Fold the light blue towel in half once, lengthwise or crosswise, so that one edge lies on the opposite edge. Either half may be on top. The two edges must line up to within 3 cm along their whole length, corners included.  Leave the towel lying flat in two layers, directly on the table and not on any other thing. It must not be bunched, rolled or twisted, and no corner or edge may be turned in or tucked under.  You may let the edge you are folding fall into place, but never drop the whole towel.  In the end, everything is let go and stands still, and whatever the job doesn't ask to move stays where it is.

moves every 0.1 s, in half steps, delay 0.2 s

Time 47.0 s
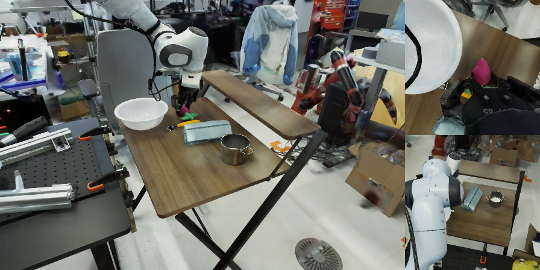C532 R480624495479596520566499575049e412496424

R499500492
R501500493
R501500496
hold
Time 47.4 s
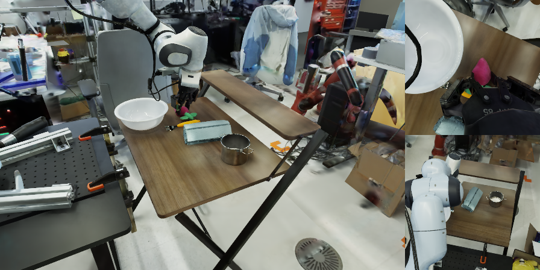C532 R480624495479596519566499575049e412495424

hold
R502502501500500500523
R502502501500500500523
R502502501500500500523
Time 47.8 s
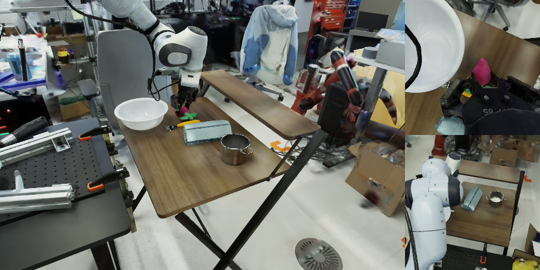C532 R479624494479596519566500575049e412495424

R502502501500500500517
R502502501500500500508
hold
hold
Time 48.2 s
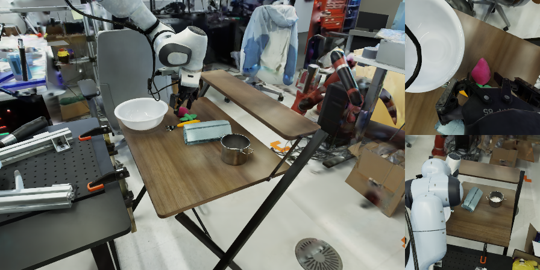C532 R479624494479596519566500575073e412495424

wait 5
R505476497
R512450492
R513426484498492496500
R510408478498484493500
R501410473493474489505
R491420470491466485505
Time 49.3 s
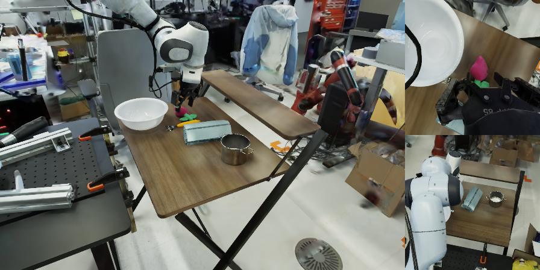C532 R483617493482597517564499577073e411491423

R484432466488458483507
R479442465489456481500
R476446463489454481506
R477446461491454480500
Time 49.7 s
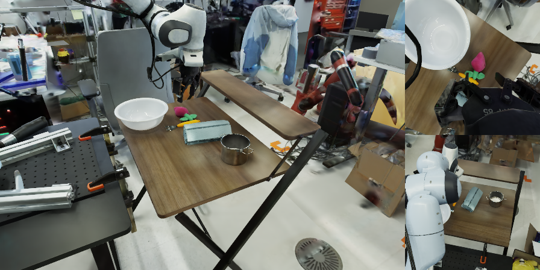C532 R484606490488599509551498586081e407483422

R480450461492458481506
R479454462494460482500
R481468472497472488500
R485482480501482493500
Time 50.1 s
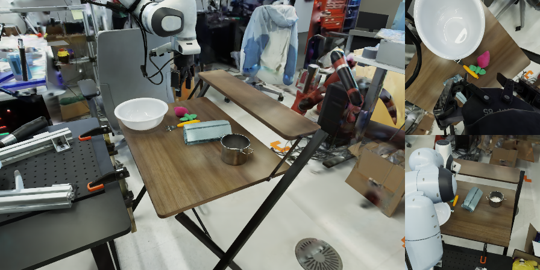C532 R482599486497600501533500594086e401476421

R490492487503488497500
R495498491501490498500
R498498493501490498500
R498498496503492497500
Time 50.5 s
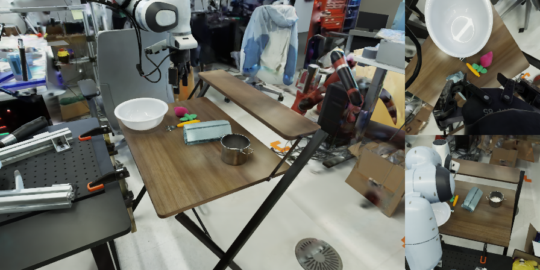C532 R480597484499600499529501596086e399473420

R498496499504494498500
R496496499
R497496500
hold
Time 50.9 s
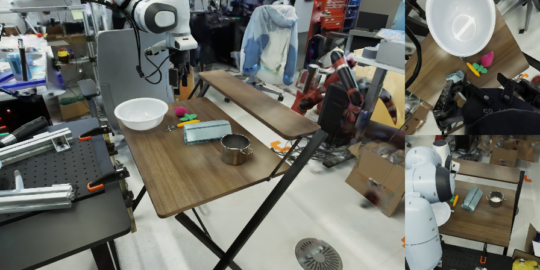C532 R480597483500600500525500597086e399472420

hold
hold
R500502503
R500502503
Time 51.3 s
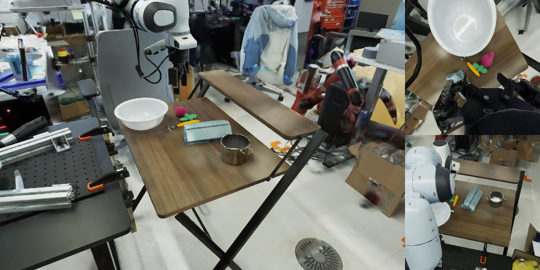C532 R480596483500600501525499597086e398471419

R499502504
R499502504
R499502504
hold
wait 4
